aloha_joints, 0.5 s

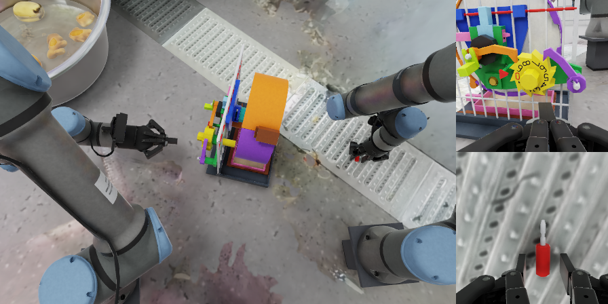R joints -81 -131 -118 -201 -90 -150, 332 -461 14, 0 0 -100, -37 -93 0, 36. L joints -60 -126 -126 -96 37 -190, 383 203 165, -10 -99 -14, -99 11 -3, 1. Camera 43 84 973, 34 -6 -94, -8 -100 3
[-1.042, -2.191, -2.193, -1.668, 0.642, -3.311, 0.01, -1.415, -2.287, -2.066, -3.502, -1.572, -2.625, 0.41]

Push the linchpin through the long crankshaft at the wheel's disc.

[-1.042, -2.191, -2.193, -1.668, 0.642, -3.311, 0.00, -1.416, -2.290, -2.063, -3.502, -1.572, -2.626, 0.00]
